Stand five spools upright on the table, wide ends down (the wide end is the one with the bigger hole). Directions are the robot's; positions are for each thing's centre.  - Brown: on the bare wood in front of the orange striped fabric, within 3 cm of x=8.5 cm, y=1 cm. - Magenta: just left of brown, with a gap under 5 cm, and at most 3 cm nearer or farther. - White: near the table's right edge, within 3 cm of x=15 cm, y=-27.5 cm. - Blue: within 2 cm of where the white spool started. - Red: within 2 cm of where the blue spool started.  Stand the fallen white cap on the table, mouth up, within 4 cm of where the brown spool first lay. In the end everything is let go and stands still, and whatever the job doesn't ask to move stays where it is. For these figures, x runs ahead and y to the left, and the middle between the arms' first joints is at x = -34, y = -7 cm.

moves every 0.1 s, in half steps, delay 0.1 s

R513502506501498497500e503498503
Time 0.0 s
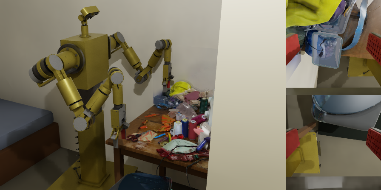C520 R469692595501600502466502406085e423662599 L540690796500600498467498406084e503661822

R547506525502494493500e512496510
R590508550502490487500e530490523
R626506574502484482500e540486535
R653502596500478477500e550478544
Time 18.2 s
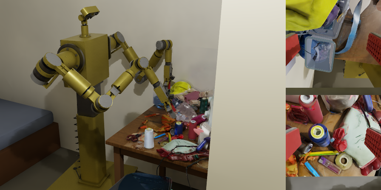C520 R544677652552586495491500400082e448642617 L543691788500600496473496404084e504660819

L519504410492482503500e514482469
L519506398492480501500e515480465
L516506386492476501500e516476460
L513506383492474503500e517472458
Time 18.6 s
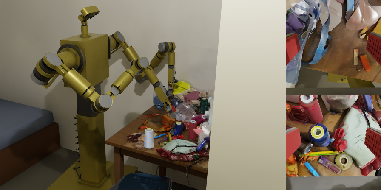C520 R544677652552586495491500400082e448642617 L547692766500599490491490401084e507655812

L510506375493472505500e518466455
L505506373493468505500e517464452
L501506372494466502500e515462452
L500508375494466502500e512460451
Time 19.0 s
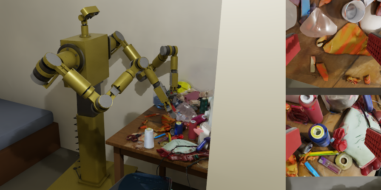C520 R544677652552586495491500400082e448642617 L548694739500599484516484403084e510648802

L499508384495464504500e510458452
L499506390495464504500e508458452
L500506398494464502500e505460456
L500508404494464500500e504460458
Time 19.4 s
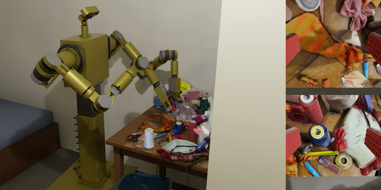C520 R544677652552586495491500400082e448642617 L548696714503598480544481412084e512640792

L502506416496466499500e501462461
L505506426496466499500e499462462
L507504438496470499500e499466468
L509502448495474498500e499468473
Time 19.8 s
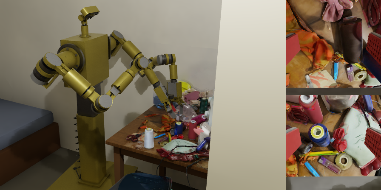C520 R544677652552586495491500400082e448642617 L549698698508597478565478427084e512632785

L510500456495476498500e499474479
L509500467496480499500e498478482
L506498476497486499500e497484486
L504500488499494498500e497492492
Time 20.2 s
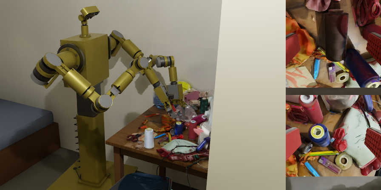C520 R544677652552586495491500400082e448642617 L551698690513596476575475439084e512627781

L502500495e499498498
hold
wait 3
L501512497500500500494
L502524495498500501494
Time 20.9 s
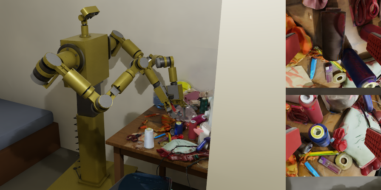C520 R544677652552586495491500400082e448642617 L552698689513596476576474440084e511627780

L502526493500502500488
L502528495500502500488
L502526493500500500488
L502526495501500502493e486510486
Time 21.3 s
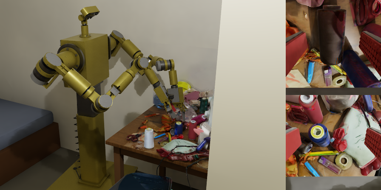C520 R544677652552586495491500400082e448642617 L553704688513596475575474440065e510628778

L502526495
L502528493
L502528493500502500500
L502526493
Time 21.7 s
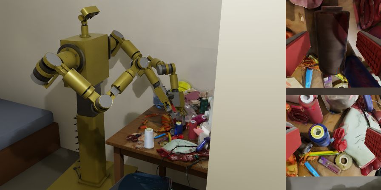C520 R544677652552586495491500400082e448642617 L553710686513596475575474439063e508629776

L502526495
L502526495
L501518496
L501510497
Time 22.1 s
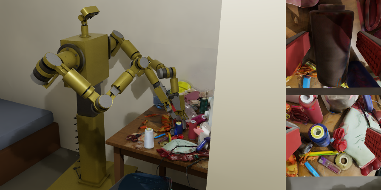C520 R544677652552586495491500400082e448642617 L554715685512596475575475438063e507629774

L502506499500502500494
L500502500500502500494
L500500500500500500488
L500500500500500500488
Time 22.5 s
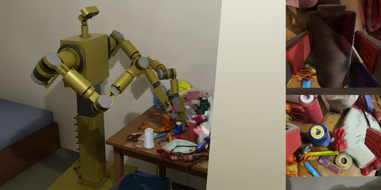C520 R544677652552586495491500400082e448642617 L554716685512596475574475438054e506629773

L500500500500500500488
L500500500500500500488
L500500500500500500494
L500500500500500500494
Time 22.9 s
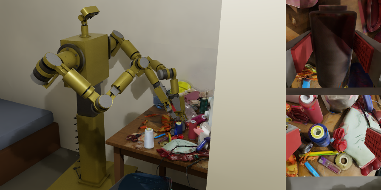C520 R544677652552586495491500400082e448642617 L554715685512596475574475438050e507629774

L494474508500500500494
L487448517500500500504
L486440520
L488440519
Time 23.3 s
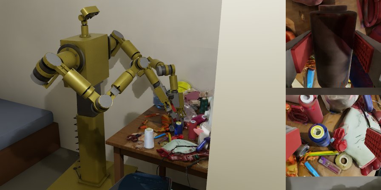C520 R544677652552586495491500400082e448642617 L551707688512596475574475438050e508630777

L495466510
L501492502
hold
hold
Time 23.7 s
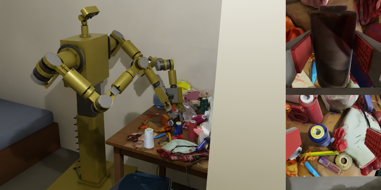C520 R544677652552586495491500400082e448642617 L550702689512596475574474438050e510631781

hold
L488492508503508486500
L476482515507516472500
L474482511506516475500
L477488513505514479500
L483490512506512481500e477544502
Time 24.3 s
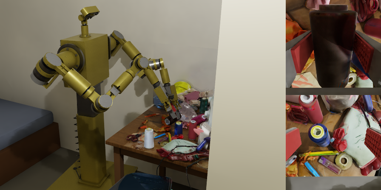C520 R544677652552586495491500400082e448642617 L546698692527593477561465429050e510637784

L481490511505514479500e469554496
L473490508505514477500
L480494509506512481500
L480494509506512481500e475538501
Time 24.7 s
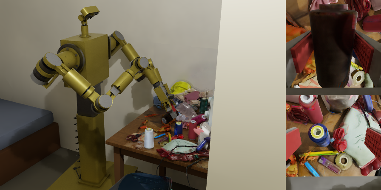C520 R544677652552586495491500400082e448642617 L542696694540589478548459422050e505645785

L479492512506514476500e460554500
L477496506504512482500
L480496509504512482500
L479494512506516476500
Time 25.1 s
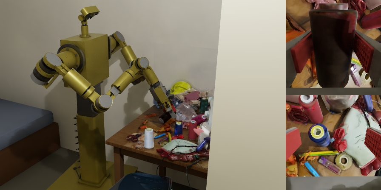C520 R544677652552586495491500400082e448642617 L540694697553582477533456417050e497655785

L479500507505510483500e430562495
L477502508505510483500e419564499
L474500511506516476500
L480504509503510486500
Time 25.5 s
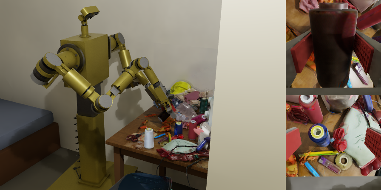C520 R544677652552586495491500400082e448642617 L536693700563573476517456412050e482668785

L482504509505510483500
L479496512507516472500
L469508515508516474500
L471508515508516474500
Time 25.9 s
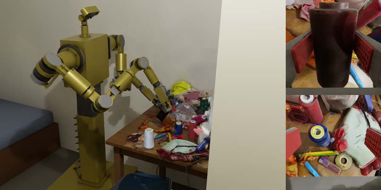C520 R544677652552586495491500400082e448642617 L532692702573562471499459409051e462678791

L472506516507518472500
L473508518509518471500
L473508518509518471500
L476506515509518471500
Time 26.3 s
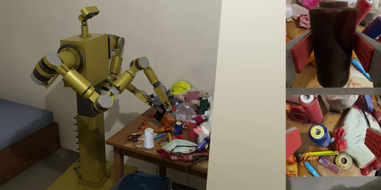C520 R544677652552586495491500400082e448642617 L527692704581546463478466409051e444685803

L476506515509518471500
L476504515508518469500e470510577
L476506517508518469500
L477510519511516471500
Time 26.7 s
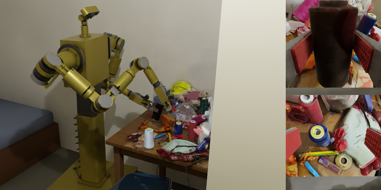C520 R544677652552586495491500400082e448642617 L522692707584530454459479411051e438688819

L478510514511518471500e493500570
L477514513509518471500e488496568
L486516514507510483500
L494522506503506490500
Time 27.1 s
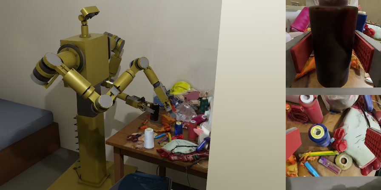C520 R544677652552586495491500400082e448642617 L517695710582517446446493416051e437688832

L495524504501504491500e478496514
L495528504504504492500e465496510
L494530506502504495500
L495528504504504492500
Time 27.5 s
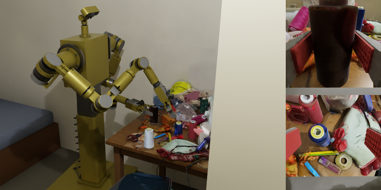C520 R544677652552586495491500400082e448642617 L516699710581513443443496418051e435687835

L497524503504504492500e483498506
L498516501e466496500
L499514503
L500506500500498500518
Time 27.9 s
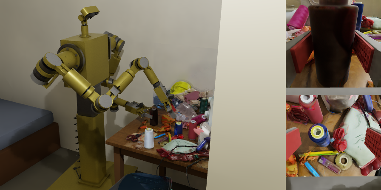C520 R544677652552586495491500400082e448642617 L516702711581510442442500419051e433687836

L500502500500500500518
L500502500500500500515
L500500500500500500505e491500499
hold
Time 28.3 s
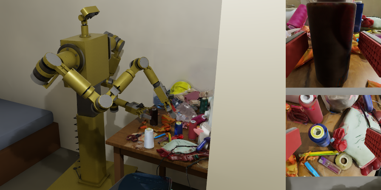C520 R544677652552586495491500400082e448642617 L516703710581510442442500419067e433687836

hold
hold
L495462504500500500516
L488424508500500500516
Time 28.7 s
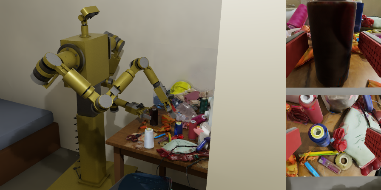C520 R544677652552586495491500400082e448642617 L517700711581510443442501418070e430686836

L487410511498500501512
L484406510e421484488
L492446507e440488487
L500488506
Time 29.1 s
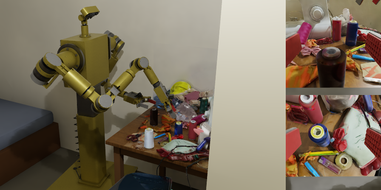C520 R544677652552586495491500400082e448642617 L513683712581510442441499419081e420685836

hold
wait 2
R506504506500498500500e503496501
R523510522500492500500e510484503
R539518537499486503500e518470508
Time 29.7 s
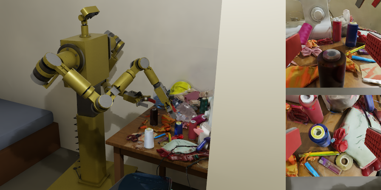C520 R546678654552586497494501400082e449640618 L513683712581510442441499419081e418684835

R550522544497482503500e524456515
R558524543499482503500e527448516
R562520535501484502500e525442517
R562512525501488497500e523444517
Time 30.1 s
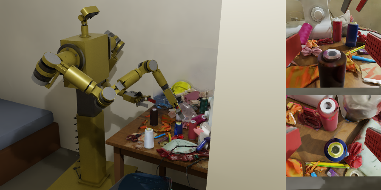C520 R558684664550587504508500400082e454630620 L513683712581510442442499419081e418684835

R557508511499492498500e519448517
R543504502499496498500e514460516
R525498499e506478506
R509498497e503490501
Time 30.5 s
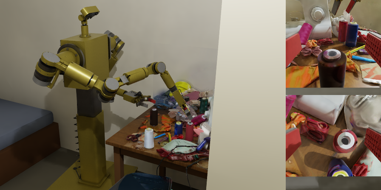C520 R567685665551586506511500401082e457622623 L513683712581510442442499419081e418684835

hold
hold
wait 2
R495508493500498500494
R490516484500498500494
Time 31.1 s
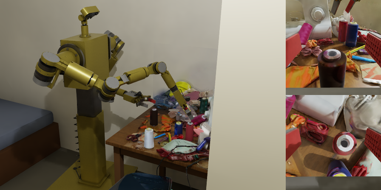C520 R567684665551586506512500401082e457622623 L513683712581510442442499419081e418684835

R489520481500500500488
R491520480500500500488e488538490
R489520481500500500492e486540490
R491518486
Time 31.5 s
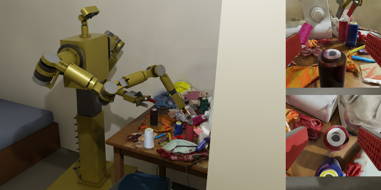C520 R565689661551586506513500401063e455627620 L513683712581510442442499419081e418684835

R499520492
R506526498
R506528500
R506526500
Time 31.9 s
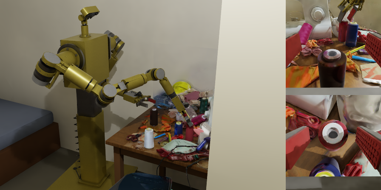C520 R566693660551586506512500401063e454630620 L513683712581510442442499419081e418684835

R507524502
R504522501
R504518501e497512510
R503512501
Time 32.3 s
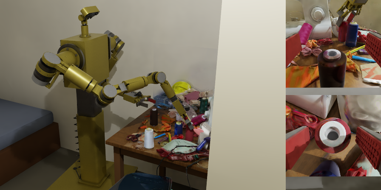C520 R567698660551586506513499401063e454631621 L513683712581510442442499419081e418684835

R501510502
R500506500500500500494
R500502500500500500494
R500500500500500500488
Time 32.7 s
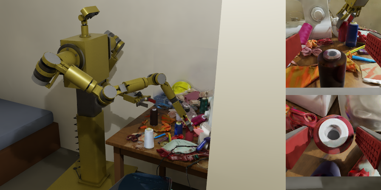C520 R567699660551586506513500401057e454632622 L513683712581510442442499419081e418684835

R500500500500500500488
R500500500500500500488
R500500500500500500488
R500500500500500500488
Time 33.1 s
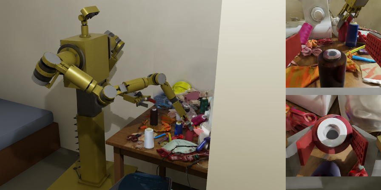C520 R567699660551586506513500401045e454632622 L513683712581510442442499419081e418684835

R500500500500500500494
R500500500500500500494
R500468500500500500494
R500436500500500500504
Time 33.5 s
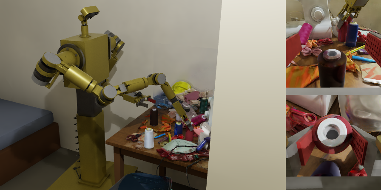C520 R566698660550586506512500401044e454631622 L513683712581510442442499419081e418684835

R504454501
R503488501
R500500500
hold
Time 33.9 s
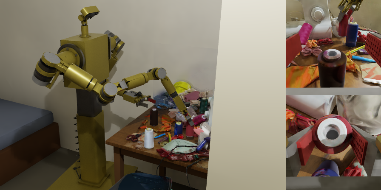C520 R567691660551586506513499401044e455629621 L513683712581510442442499419081e418684835

hold
R496500512500490500500
R489500523500482500500
R488500526502480499500
R492500518502484499500
R491500516500486500500
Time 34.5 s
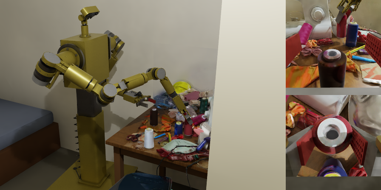C520 R565691665550585514526500403044e454629620 L513683712581510442442499419081e418684835

R489500523500482500500
R488502526500480500500e503484486
R490502519500484500500e503482486
R494510508498490501500
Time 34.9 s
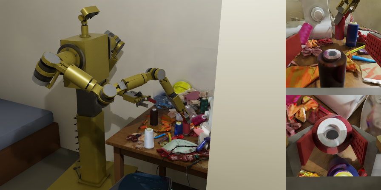C520 R563692670548586520539501408044e454628617 L513683712581510442442499419081e418684835

R495522510500492500500
R494526508500492500500
R494526506500492500500
R498524505498492501500
